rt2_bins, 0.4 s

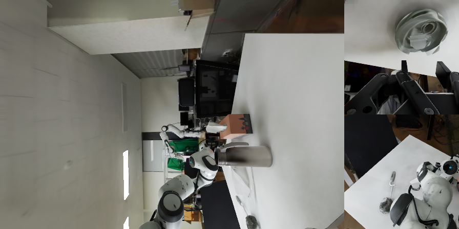R 848 241 74, 58 26 -77, -43 90 -2, 42. Camera 95 -612 385, 82 57 8, 5 7 -100

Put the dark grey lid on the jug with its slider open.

0 133 132 121 130 125 126 128
